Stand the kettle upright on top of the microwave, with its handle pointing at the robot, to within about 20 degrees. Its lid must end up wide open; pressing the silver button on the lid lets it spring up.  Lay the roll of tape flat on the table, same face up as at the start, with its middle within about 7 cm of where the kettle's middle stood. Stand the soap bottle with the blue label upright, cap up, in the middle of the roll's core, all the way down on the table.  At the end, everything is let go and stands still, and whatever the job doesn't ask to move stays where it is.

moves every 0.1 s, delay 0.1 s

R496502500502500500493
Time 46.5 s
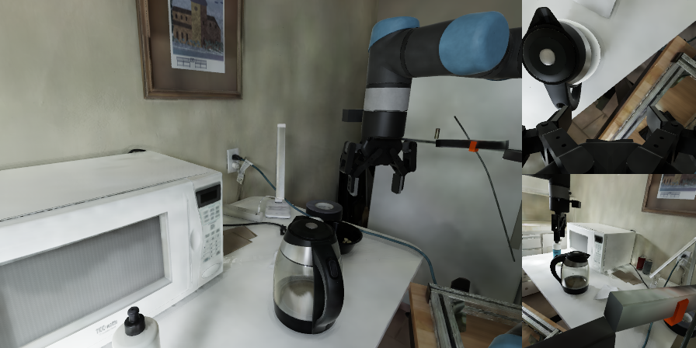C515 R559545381501600498599499516085

R492504500504500501493
R479510500511499502473
R469516500517499503473
R453524500525498505460
R441529500531498506460
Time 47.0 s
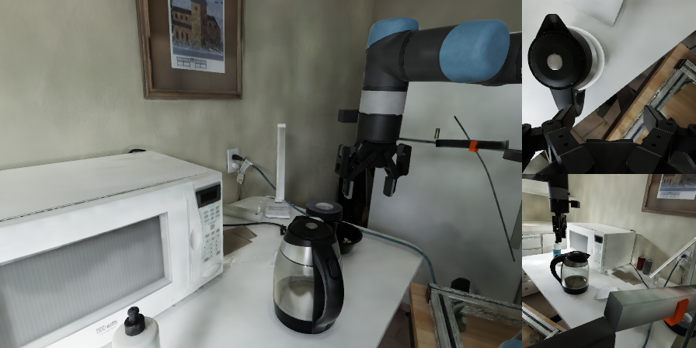C515 R555547381500600506599499517072

R439530499532498507460
R440529498532498507460
R451524498526498506460
R462519497520499505462
R476514497513499503472
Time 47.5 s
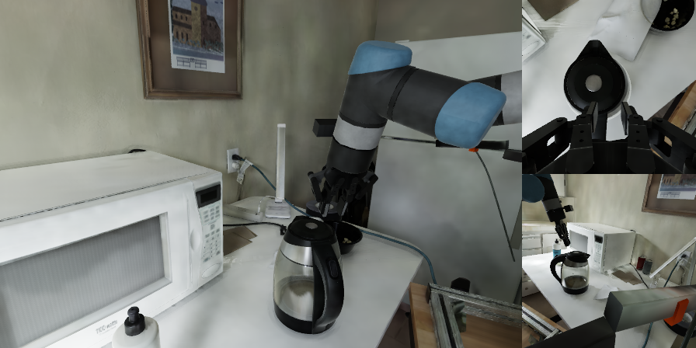C515 R538554382493593537598500519024

R487509498507500502481
R494507498503500500492
R498505499
R500504499
R500504499
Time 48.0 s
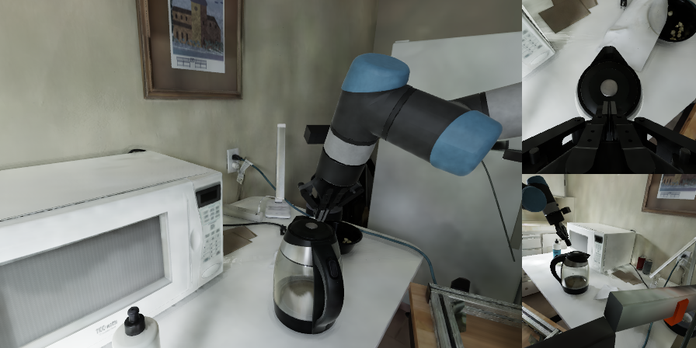C515 R533556382491589544598500519001

R501503499
R501502499
hold
hold
hold
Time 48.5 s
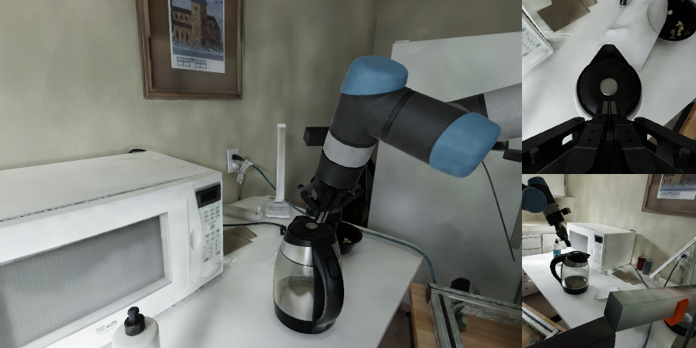C515 R533557381492589544598500519001

hold
R499501506
R497503512
R495506524
R492509534
R492510534
R492510531
R494510523
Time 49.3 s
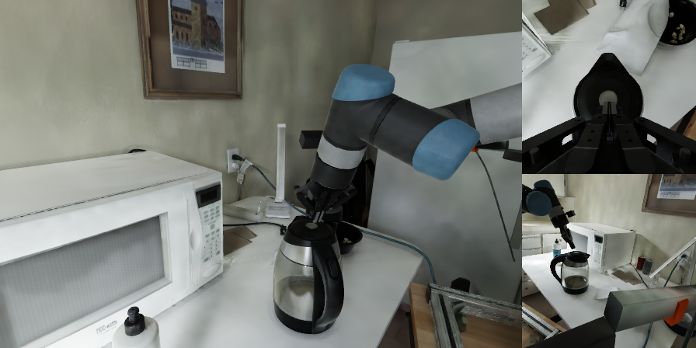C515 R532560388492590544598499519001

R496511516
R497511510
R498512506
R499509504
R499506502
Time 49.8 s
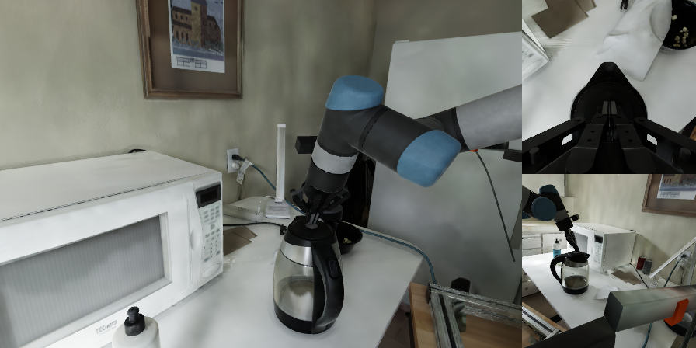C515 R531563392492589544598499519001

R499504502
R499502501
R500496499
R501490496
R502480488
